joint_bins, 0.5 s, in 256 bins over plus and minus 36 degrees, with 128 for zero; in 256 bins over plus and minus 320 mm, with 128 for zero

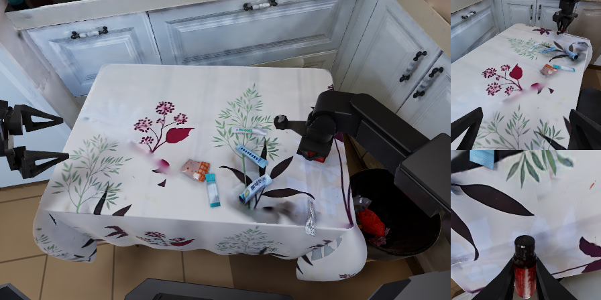R joints -117 39 120 -79 -107 40 81, 596 -230 56, -1 0 -100, 96 -28 -1, 22. L joints 48 -66 -7 96 111 -34 -79, 502 333 195, 46 -79 -42, -87 -50 0, 99. Torso joints 300. Base. Camera 208 -78 677, 52 9 -85, 11 -99 -4

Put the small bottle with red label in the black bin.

121 168 145 163 130 154 137 0 128 128 128 128 128 128 128 253 128 128 128 128
